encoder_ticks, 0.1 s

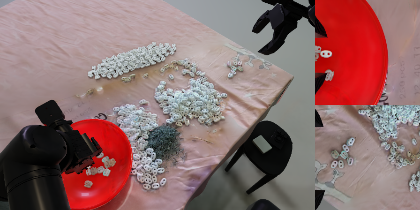R joints -17 -56 6 -117 15 75 84, 449 -394 116, 31 27 -91, 67 -74 1, 94. L joints -81 37 -74 -59 114 72 40, 582 256 56, 24 -4 -97, -16 -99 0, 58. Camera 265 279 722, 37 -38 -85, -73 -69 -1
1850,1413,2118,722,2216,2905,3008,94,1131,2468,1202,1380,3345,2871,2499,58

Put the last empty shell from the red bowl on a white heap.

1850,1413,2118,722,2216,2905,3008,94,1139,2472,1201,1381,3341,2863,2496,58
